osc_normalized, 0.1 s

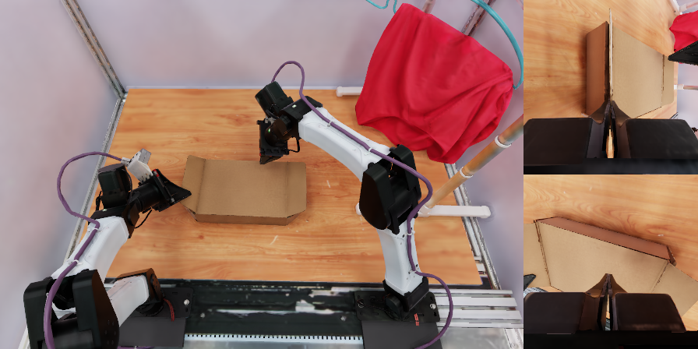R 366 30 118, 27 36 -89, 14 -93 -33, 0. L 270 241 98, 70 -51 -51, -1 -71 70, 2. Camera -117 12 855, 51 2 -86, 2 -100 -2

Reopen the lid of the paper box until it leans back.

[0.104, -0.018, -0.063, 0.007, 0.062, -0.047, 1.00, 0.000, 0.000, 0.000, 0.000, 0.000, 0.000, 1.00]
